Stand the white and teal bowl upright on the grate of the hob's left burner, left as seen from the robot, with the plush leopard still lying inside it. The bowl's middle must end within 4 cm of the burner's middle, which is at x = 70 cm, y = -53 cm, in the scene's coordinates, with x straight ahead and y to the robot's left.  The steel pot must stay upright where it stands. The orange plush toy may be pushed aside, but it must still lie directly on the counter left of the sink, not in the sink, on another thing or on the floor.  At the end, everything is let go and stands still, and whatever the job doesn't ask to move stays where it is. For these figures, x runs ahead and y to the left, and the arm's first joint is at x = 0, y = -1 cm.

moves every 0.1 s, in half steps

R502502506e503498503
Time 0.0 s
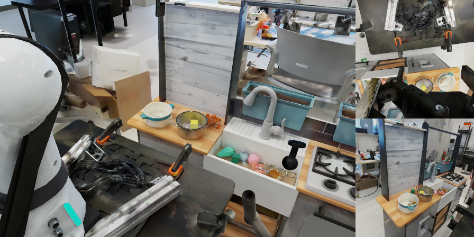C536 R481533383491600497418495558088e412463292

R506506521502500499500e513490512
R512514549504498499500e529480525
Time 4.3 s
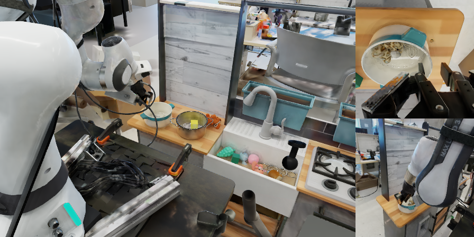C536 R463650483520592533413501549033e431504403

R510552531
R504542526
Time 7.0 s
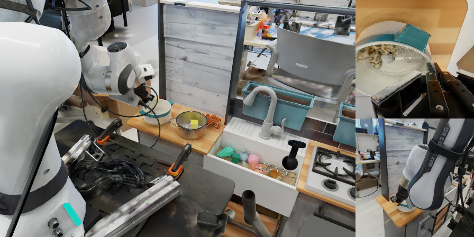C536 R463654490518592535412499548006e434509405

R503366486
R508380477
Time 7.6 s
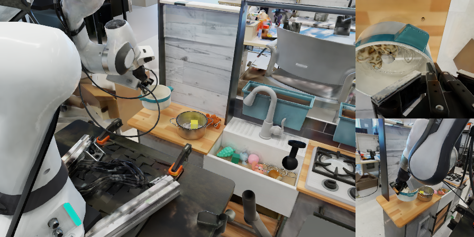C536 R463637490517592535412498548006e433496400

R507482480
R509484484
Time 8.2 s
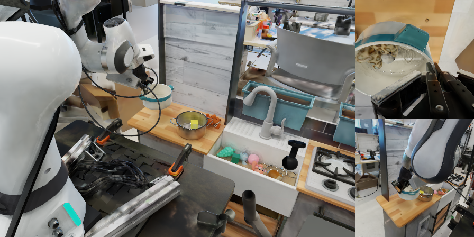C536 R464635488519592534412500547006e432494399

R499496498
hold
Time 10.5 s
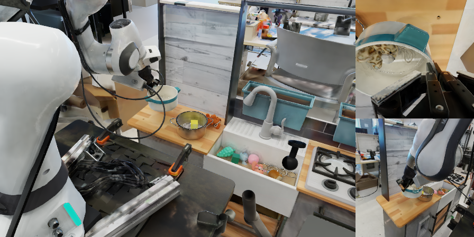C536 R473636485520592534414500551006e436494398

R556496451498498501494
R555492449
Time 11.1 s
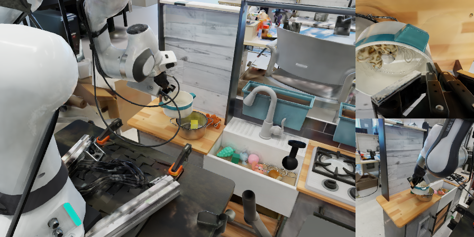C536 R488638477522592533416501555006e447493397

R547480450499498503494
R552480446
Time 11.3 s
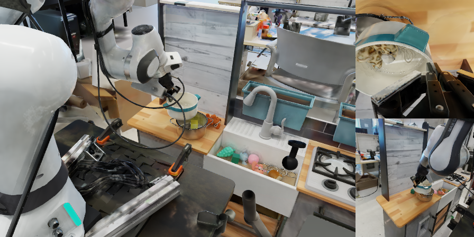C536 R492638474522592532417500556006e450493396

R542480452499496503494
R551480448498498501494
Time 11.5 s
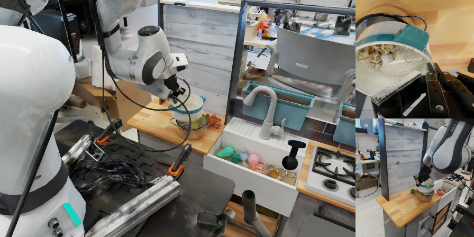C536 R498638471523592532418500557006e454492394

R555480447498500501494
R539480455
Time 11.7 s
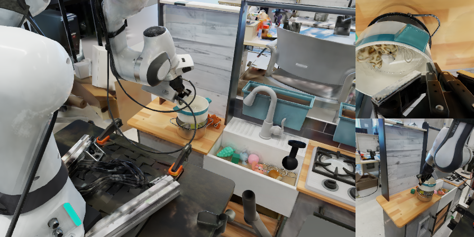C536 R503637468523592531419501559006e457492393

R544482453501498502494
R552482450501498502494
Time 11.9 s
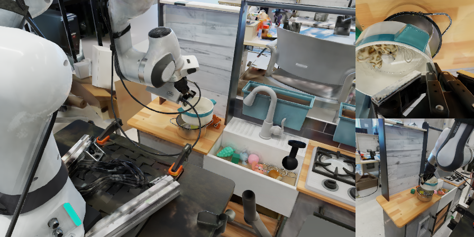C536 R507637465524592531420500560006e460492392

R541482456
R550480451498500501494
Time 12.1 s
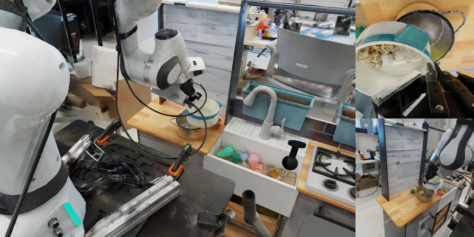C536 R512638462524592531421500561006e464492390

R553480449498500501494
R537480458
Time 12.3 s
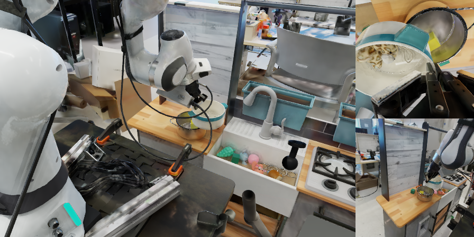C536 R517637459525592530422500563006e467492389

R545480455499500503494
R550482453499500503494
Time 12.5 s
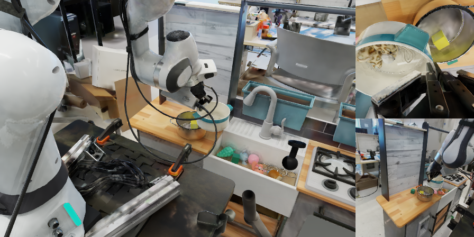C536 R522637456526592530424500565006e470492387

R542482458
R550482457498500501494
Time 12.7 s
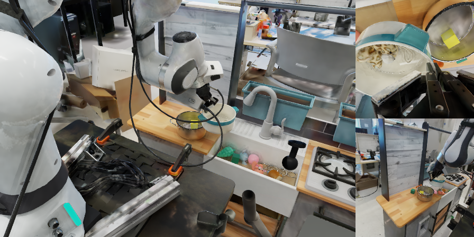C536 R527637453526592530425500566006e473492385

R556482455498500501494
R543482466
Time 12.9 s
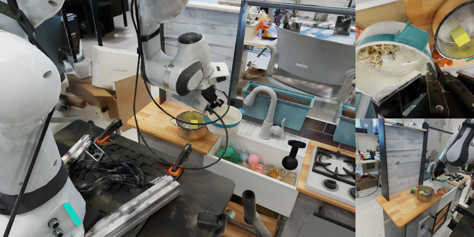C536 R532637450527592529426500568006e475492383

R551484465499500503494
R558486463499500503494
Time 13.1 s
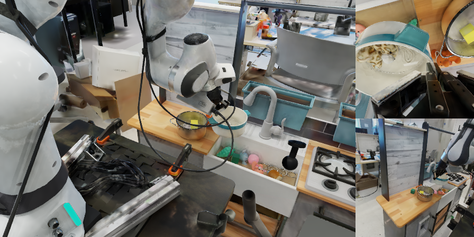C536 R536637447528592529428500569006e478492381

R548488469
R556490468497500503494
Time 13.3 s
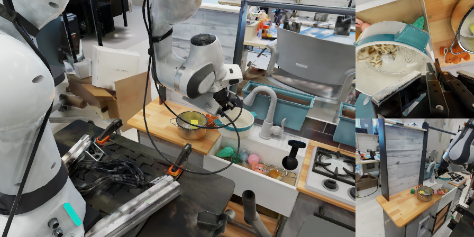C536 R541636444528591529429500571006e481492379

R562494467497502503494
R551494476
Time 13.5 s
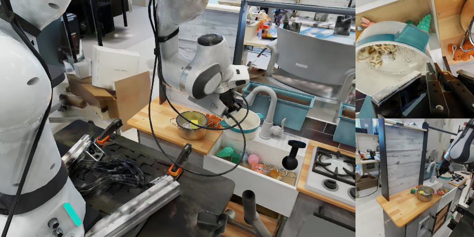C536 R546635441529592528431500572006e483492377

R558498473497500503494
R565502473497500503494
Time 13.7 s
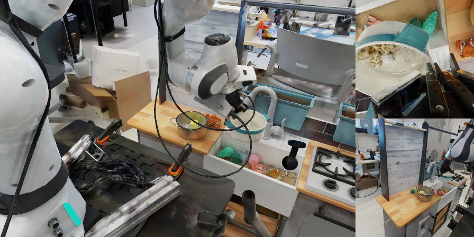C536 R551635439529592527432500574006e485492375

R555504477
R563506476498498501494
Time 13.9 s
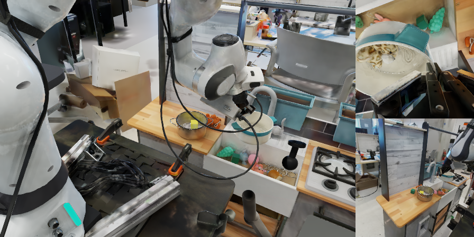C536 R556635437530592526434500575006e487493373

R570506475498498501494
R557506482
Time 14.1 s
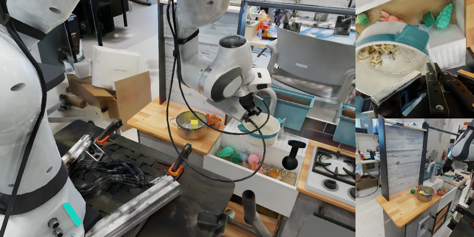C536 R561635434530592526435500576006e490494371

R566506481497498503494
R572506481497500503494
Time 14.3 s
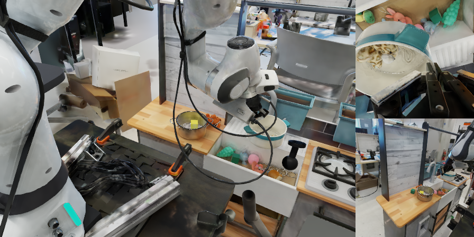C536 R566635432531592526436500577006e492495369

R561506485
R569506484498498501494
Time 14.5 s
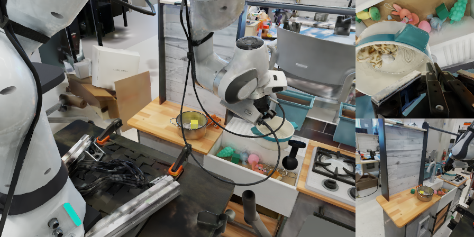C536 R572635430531592525438500578006e494497368

R575508482498498501494
R563508486
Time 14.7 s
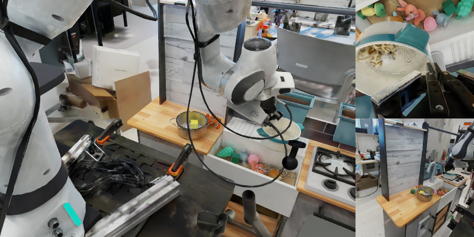C536 R577636429531592525439500579006e496499366

R572508485498496501494
R578510485498496501494
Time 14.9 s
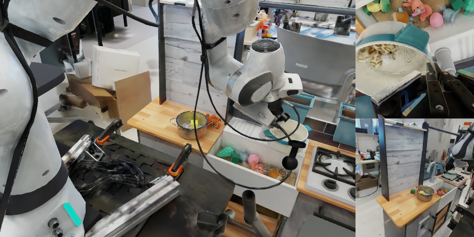C536 R582636427532592524440500580006e498501365

R567508489
R573510489496496501494
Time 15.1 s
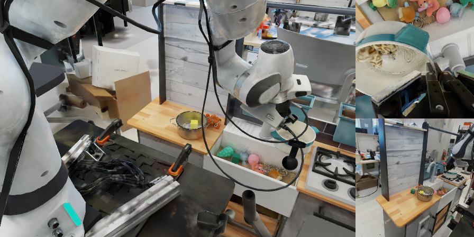C536 R588636425532592524441499580006e500503363

R579510489
R568508493
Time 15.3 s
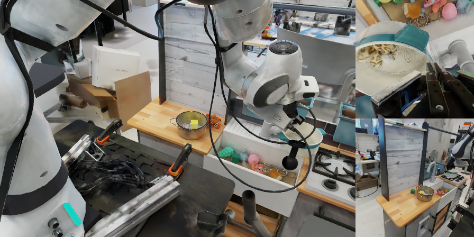C536 R593637424532592524441500581006e501506362

R576510492498496501494
R584510491
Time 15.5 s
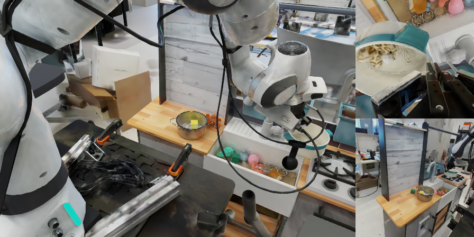C536 R598637423532592523442500581006e503509361

R573510494
R579512493498494501494
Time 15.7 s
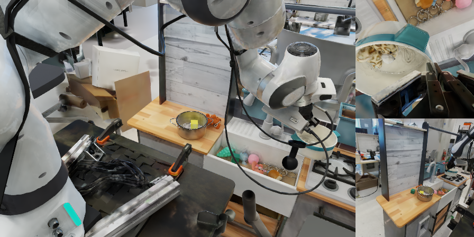C536 R604637422532592523442499582006e505512360

R584514491498494501494
R573514494498494501494
